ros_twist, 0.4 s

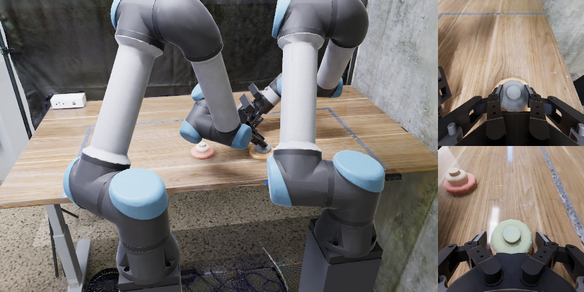R 629 -99 21, 0 71 -71, 100 0 0, 85. L 445 -138 58, 0 -71 -71, -100 0 0, 36. Camera -651 167 713, 85 -12 -51, -15 -99 -1

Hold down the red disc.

right_twist: {linear: {x: 0.000, y: -0.017, z: 0.097}, angular: {x: 0.00, y: 0.01, z: 0.00}}
right_gripper: {position: 0.045}
left_twist: {linear: {x: 0.000, y: 0.018, z: 0.055}, angular: {x: 0.00, y: 0.00, z: 0.00}}
left_gripper: {position: 0.062}
